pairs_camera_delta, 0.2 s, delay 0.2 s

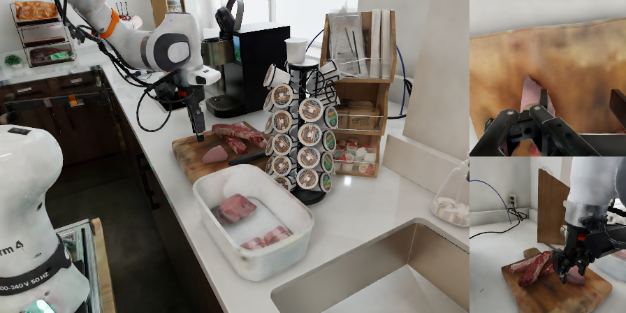R -112 -66 960, 8 86 50, -31 -46 83, 66. Camera 512, -8 -86 -50

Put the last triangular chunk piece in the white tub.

position x=+26 y=+3 z=-13 rotation rx=+0.0 ry=+2.6 rz=+1.5 grip=+1
